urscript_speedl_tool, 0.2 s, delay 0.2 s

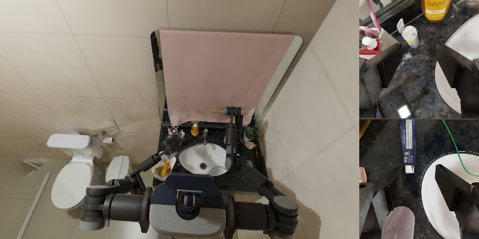R 414 1266 619, 14 94 -32, -85 -5 -52, 42. L 9 1266 715, 26 80 54, 80 13 -59, 47. Camera 1383, 0 82 57, 100 0 0

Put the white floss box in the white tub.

speedl(in_tool([0.000, 0.000, 0.000, 0.00, 0.00, 0.00]), a=5) # right
rq_move(110) # right
speedl(in_tool([-0.014, -0.013, 0.077, 0.54, 0.34, -0.89]), a=5) # left
rq_move(91) # left
